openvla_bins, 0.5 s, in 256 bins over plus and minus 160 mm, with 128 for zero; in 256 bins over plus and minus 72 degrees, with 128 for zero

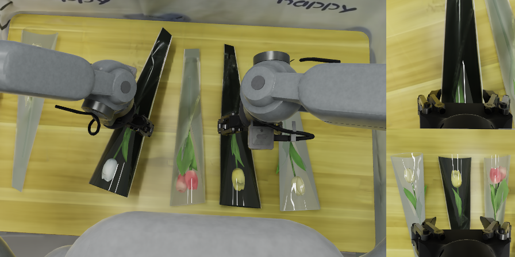R 119 12 973, 1 23 97, -100 -2 1, 89. L -151 3 1061, 0 25 97, 95 30 -8, 78. Camera 1122, 0 -24 -97

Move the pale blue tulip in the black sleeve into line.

128 128 128 128 128 128 255 135 149 169 129 121 102 218
